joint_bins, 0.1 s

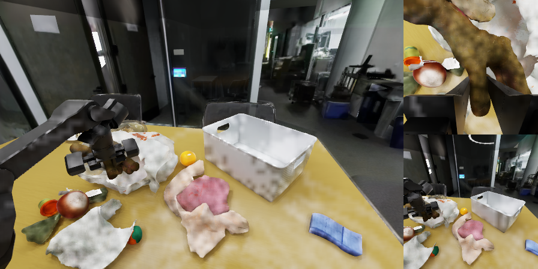R joints 10 114 124 -82 -21 -42, 411 133 140, 23 40 -88, 83 -56 -4, 21. Camera 118 -322 480, 82 33 -46, 36 -93 -3

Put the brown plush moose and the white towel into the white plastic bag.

129 129 126 131 128 131 0
